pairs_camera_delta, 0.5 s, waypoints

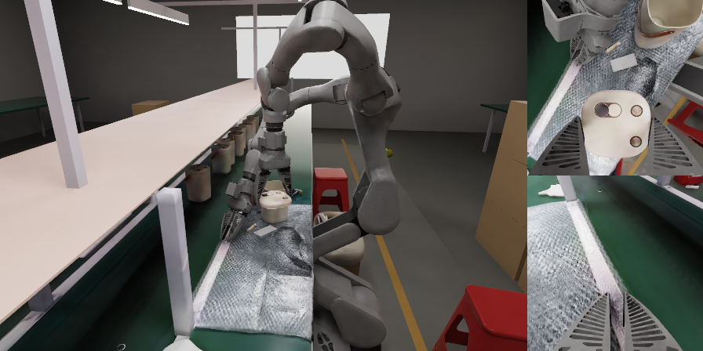R -145 240 1237, -34 91 -24, -84 -19 51, 21. L 34 77 1101, 0 94 35, 91 -14 38, 114. Camera 665, 0 -94 -34

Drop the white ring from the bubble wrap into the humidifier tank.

R: position x=+0 y=+0 z=+3 rotation rx=+0.4 ry=+0.1 rz=-0.2 grip=-9 | L: position x=+0 y=+0 z=+0 grip=-4
